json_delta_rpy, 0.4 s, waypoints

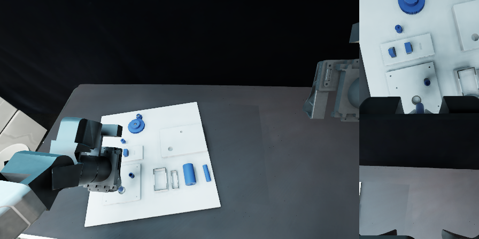R 342 -253 233, 74 -1 -67, -1 -100 0, 73. L 202 235 81, 36 -1 -93, -2 -100 0, 13. Camera 90 9 561, 56 12 -82, 7 -99 -9

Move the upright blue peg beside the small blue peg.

{"right": {"position": {"x": 0.0, "y": 0.1, "z": -0.2}, "rotation": {"roll": 0.0, "pitch": 0.1, "yaw": 0.0}}, "left": {"position": {"x": 2.6, "y": 6.6, "z": -6.9}, "rotation": {"roll": 0.5, "pitch": -3.2, "yaw": -1.3}, "grip": 0.00}}
